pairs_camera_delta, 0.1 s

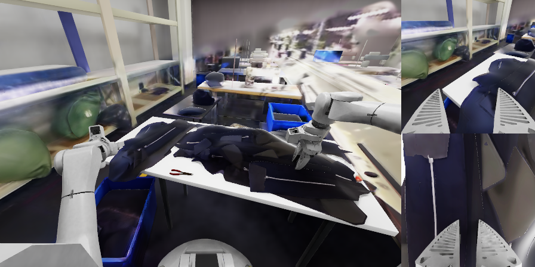R 461 144 776, 4 75 66, 15 -66 73, 38. L -448 61 789, -36 -1 93, 92 -19 35, 119. Base. Camera 582, 0 -87 -50

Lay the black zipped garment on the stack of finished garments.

R: position x=+0 y=+1 z=-1 rotation rx=-0.2 ry=+0.0 rz=+0.0 grip=+1 | L: rotation rx=+0.0 ry=+0.1 rz=+0.0 | base forward=+0 left=+0 turn_left=+0.0
